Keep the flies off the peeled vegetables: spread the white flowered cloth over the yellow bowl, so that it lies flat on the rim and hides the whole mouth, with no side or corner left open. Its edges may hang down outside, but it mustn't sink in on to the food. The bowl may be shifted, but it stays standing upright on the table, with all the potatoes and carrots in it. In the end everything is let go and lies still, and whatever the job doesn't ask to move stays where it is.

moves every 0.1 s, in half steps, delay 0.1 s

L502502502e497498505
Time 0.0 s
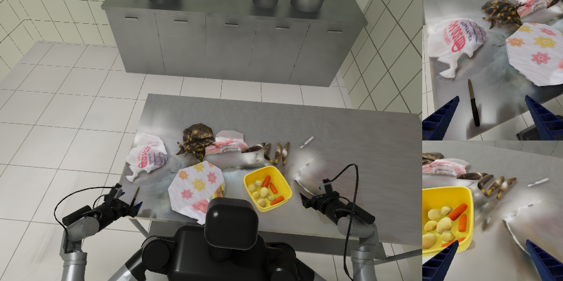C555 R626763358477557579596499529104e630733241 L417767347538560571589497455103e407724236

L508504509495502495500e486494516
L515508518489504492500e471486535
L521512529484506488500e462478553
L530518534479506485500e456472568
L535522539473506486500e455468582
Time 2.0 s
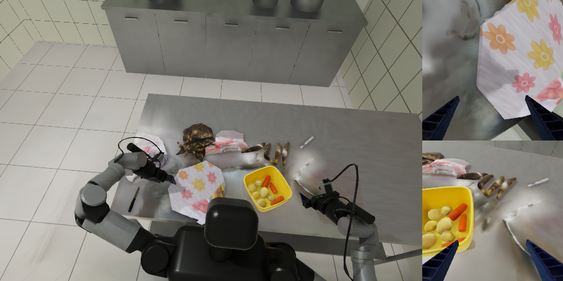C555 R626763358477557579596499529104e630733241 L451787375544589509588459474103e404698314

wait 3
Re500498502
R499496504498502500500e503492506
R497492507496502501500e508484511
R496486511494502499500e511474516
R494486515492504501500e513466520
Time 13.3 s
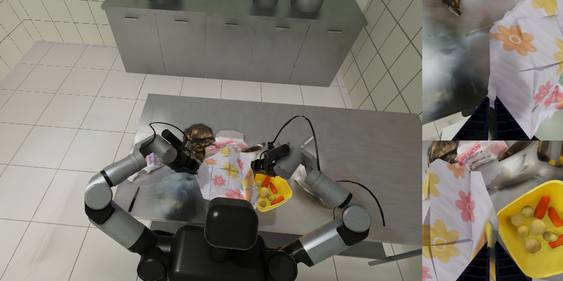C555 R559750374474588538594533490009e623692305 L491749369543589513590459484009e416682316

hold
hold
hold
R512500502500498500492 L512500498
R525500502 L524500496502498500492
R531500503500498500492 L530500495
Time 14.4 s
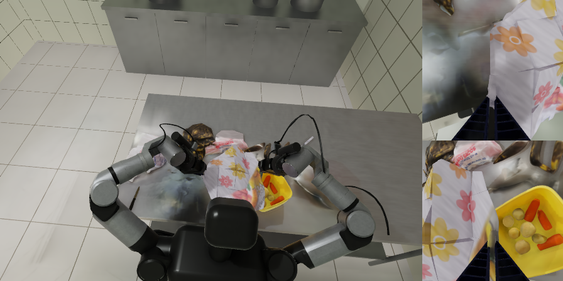C555 R567749375472588538594533493009e626693301 L499749368542590515591460487009e421679318

R522502500500498500492 L526500496
R527502502 L528500495502498500492
R531502501 L532500495
R531502501500498500492 L531500493
R533502501 L531502493500500500492
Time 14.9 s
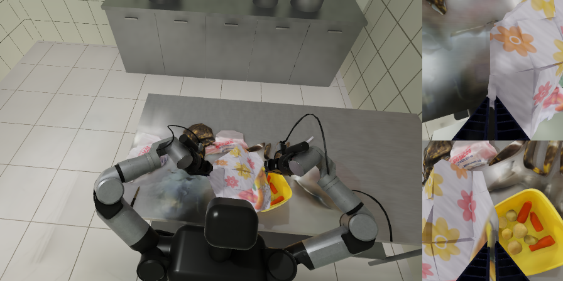C555 R573749376471588538594533495009e627694298 L506750368542589516591460489009e425676319

R533504503 L532500495
R531504503498500498492 L530502495500498500492
R525504502 L524500496
R525504502498498500492 L524500496
R529506501 L528502495500498500492
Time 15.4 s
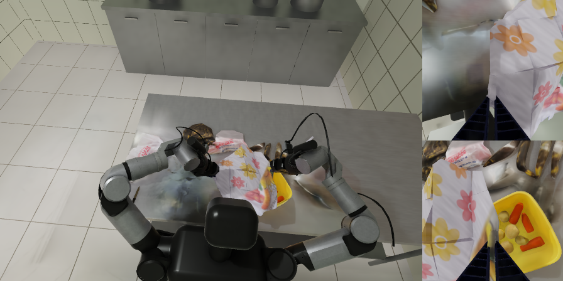C555 R580750376471588537595533497009e628695296 L512750367541590517591460490009e431674321

R535506500 L532502495
R533506501500500500492 L532502495
R533506501 L532502495500498500492
R531506501500498500492 L532500495
R531504501 L530500495
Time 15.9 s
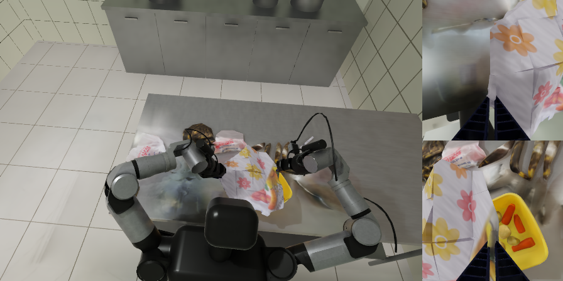C555 R587751377470588537594533499009e630696294 L520751366541590518591460493009e437673322

R525504502 L524500496
R525506502498500500492 L524502496500498498492
R529508501 L528504495
R533510501498500498492 L532506495
R533510501500498498492 L532506495502498500492
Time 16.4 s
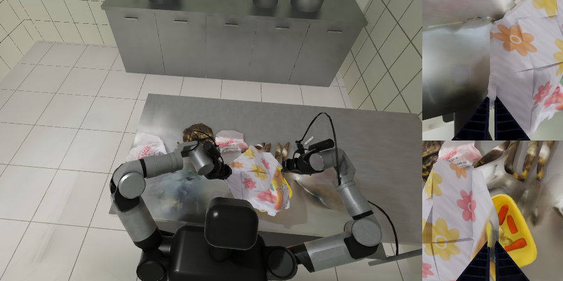C555 R593751377469588536594533501009e630697294 L526752365541589518591460494009e442671324

R531508501 L530506495
R531508501 L528506495
R531508501498500500492 L528506495500498500492
R526508500 L524504496
R522512500498500500492 L522508496
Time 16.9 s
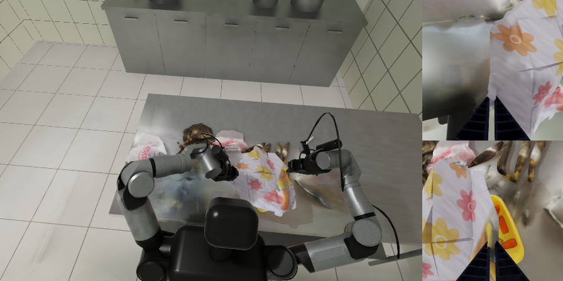C555 R600753378469588536595532502009e631698293 L533754364540589520591460495009e449670324

R522518500 L524512496500498500492
R527520502498498500492 L525516494
R527518502 L526516496e519510515
R527520502 L524518498e517514517
R524520500500498500492 L525518494498498500492
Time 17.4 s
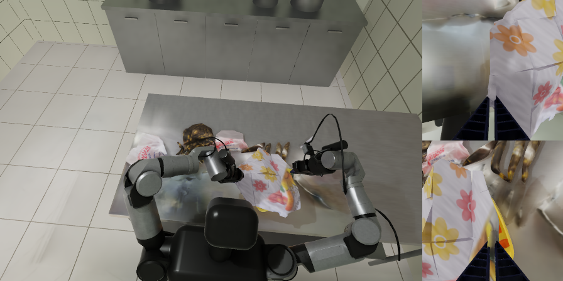C555 R606756378468588534594533504009e631699293 L539757364540589521591460497009e454671326

R525520502 L525516494
R518514501 L520510497
R516518501 L510516498
R514524502 L504522499
R514528502 L499528496e499514516
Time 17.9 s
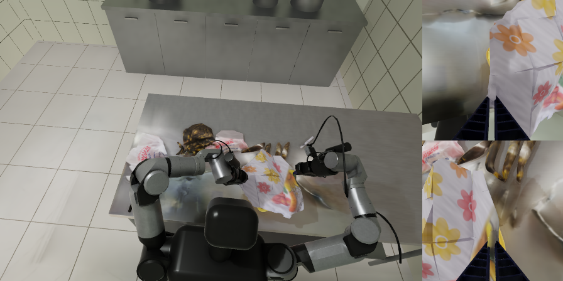C555 R610761378467588534594533505009e631700293 L543761363540589521591459498009e459672328

R512524502 L501526496e497516517
R510522500 L503522491
R508522501 L505518493
R508520501 L501520494
R508518501 L501520496500498500492
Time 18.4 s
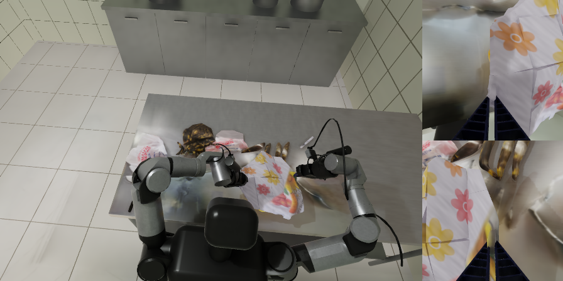C555 R613766378468588534594533505009e632701293 L544766363540589521591460498009e459674330

R507516503 L499518496
R506514501 L499514496e494514513
R506514501500498500492 L501512496e491518518
R504512501 L503508493
R502512500 L501508494
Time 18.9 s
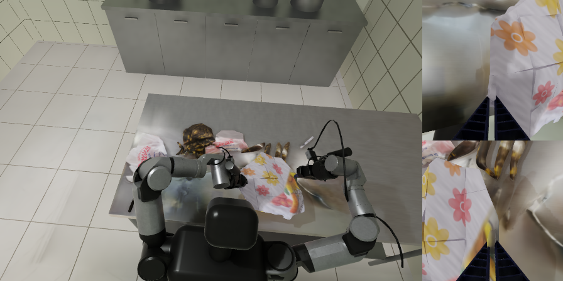C555 R614769379467588534594533506009e632702294 L544769363540589522592460499009e460676332

R502510500 L499508496
R502510500 L499510496
R502510500 L499510496
R500510500 L499510496e492514513
R500510500 L499510496e490516514
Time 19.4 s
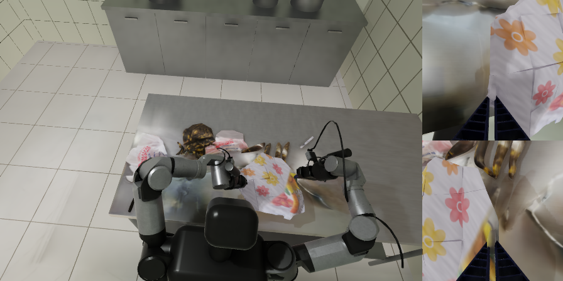C555 R615771379467588534594533506009e632702294 L544771363540589522591460499009e460677333

R500510500 L501508494
R500510500 L501506496
R500510500 L501506496
R500510502 L499508496
R500510502 L497510496e494514511
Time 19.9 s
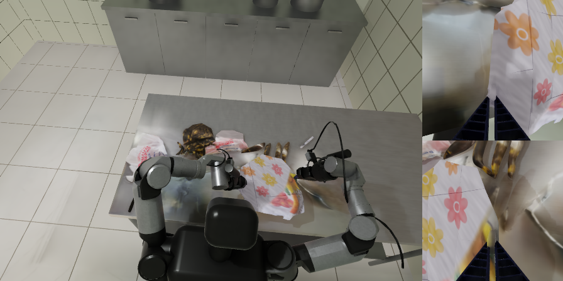C555 R615772379467588534594533506009e632703294 L544772363540589522591459499009e459679334

R500510500 L497510496e492516511
R500510500 L501508494
R500508500 L501504494
R500504500 L501502494
L501502496
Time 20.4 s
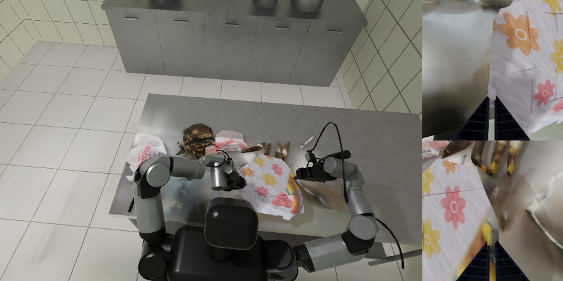C555 R615774379467588534594533506009e632703294 L543774362540589521591460499009e458681336

L501502496
L501502496
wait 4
R500500502500500500514 L500498498500500500514
R502498502500500500514 L498498498500500500514
R508492501500500500521 L492490499500500500521
R512484502500500500511 L488484500500500500512
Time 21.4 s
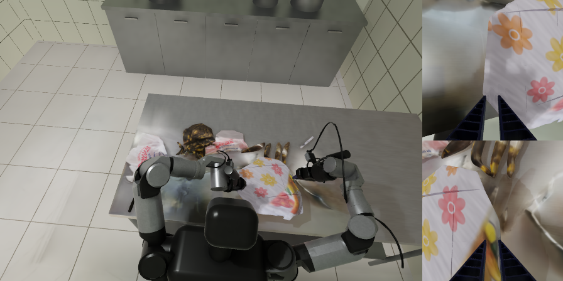C555 R615774379467588534594533506023e632703295 L543774361540589521591460499023e457681336

R521460505500500500519 L478460504500500500519e463498496
R528438508500500500514 L470440505500500500514e452496492
R536416512500502500523 L467420507500500498523
R540408512500502500516 L463410508500500500516
R540414512502502500514 L465414510502498500514
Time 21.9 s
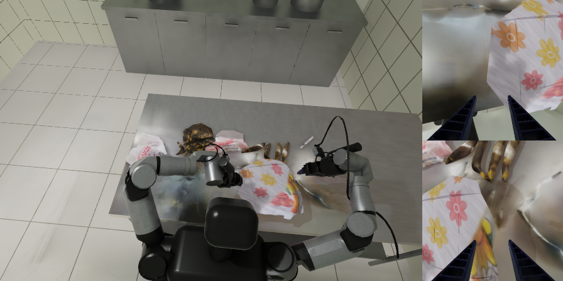C555 R621763380467589533594533506051e630702298 L537763361540590520592460498051e449680334

R538426512502500500506 L467426509502498500507
R521458507 L479460506
R507484503 L495486505
hold
hold
